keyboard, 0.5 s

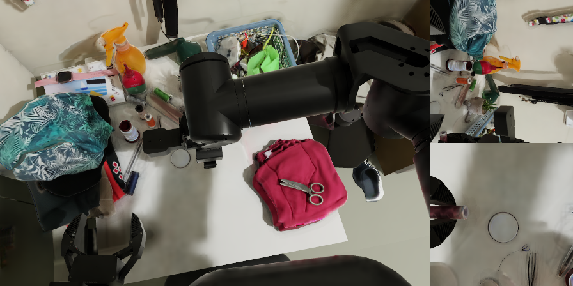R -16 756 208, -1 100 -1, -15 0 99, 18. L -205 636 71, 0 25 97, 100 -2 0, 94. Camera 820, 0 95 31, 100 0 0

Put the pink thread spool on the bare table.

R> a6 f35 w3 x18
